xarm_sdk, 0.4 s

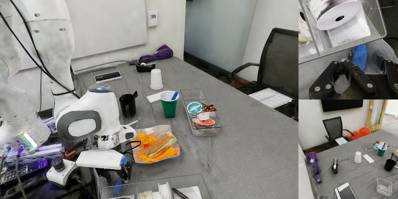R 262 -354 15, -10 -27 -96, -78 62 -10, 50. Camera 242 -737 606, 33 76 -56, 90 -44 -6
arm.set_servo_cartesian([261.9, -353.8, 15.2, -174.3, -15.9, -130.3])
arm.set_gripper_position(509)

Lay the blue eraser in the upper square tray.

arm.set_servo_cartesian([262.9, -354.1, 14.4, -174.2, -15.8, -130.3])
arm.set_gripper_position(467)
